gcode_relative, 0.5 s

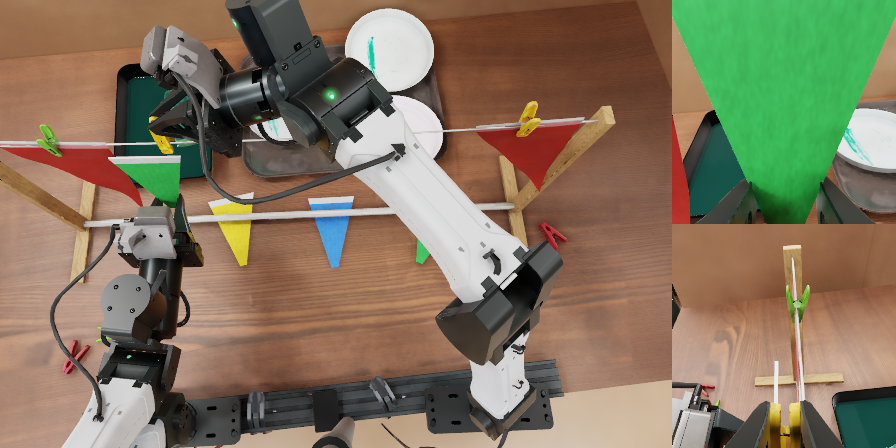R 342 180 378, -1 94 -34, 100 -2 -7, 14. L 313 228 198, 99 -1 -10, -1 -100 -5, 28. Camera 50 -6 853, 32 -2 -95, -5 -100 0

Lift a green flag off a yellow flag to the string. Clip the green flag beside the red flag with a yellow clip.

T1 G91 G1 X5.4 Y14.1 Z0.0 A0.4 B-0.4 C0.3 S0.0
T2 G91 G1 X14.9 Y1.0 Z-1.3 A0.0 B0.0 C0.2 S13.3
